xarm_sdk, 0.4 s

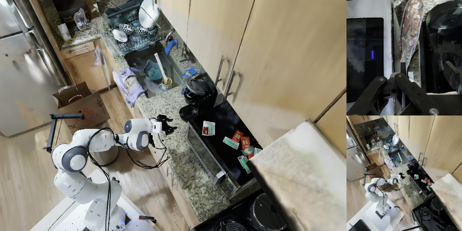R 612 60 219, 76 -30 -57, 39 92 3, 56. Camera -18 -451 1654, 40 33 -85, 66 -75 2
arm.set_servo_cartesian([611.5, 59.6, 218.7, 176.8, 54.9, 154.2])
arm.set_gripper_position(545)

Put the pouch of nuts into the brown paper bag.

arm.set_servo_cartesian([615.7, 62.2, 204.5, 179.5, 57.9, 155.6])
arm.set_gripper_position(539)
